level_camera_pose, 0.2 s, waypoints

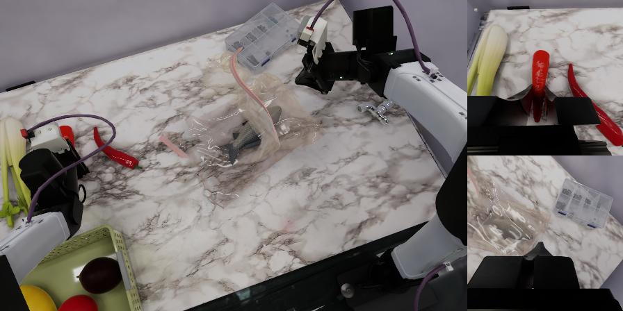R 149 609 402, -72 58 37, 43 -4 90, 0. L -427 712 245, -42 46 78, 90 11 42, 25. Camera 743, -1 95 33, 100 1 0
R537652350428558537543496590000 L393678311458546578590511542025

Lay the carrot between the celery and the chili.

R537653348427560533542500591000 L392679312455544578589511545000
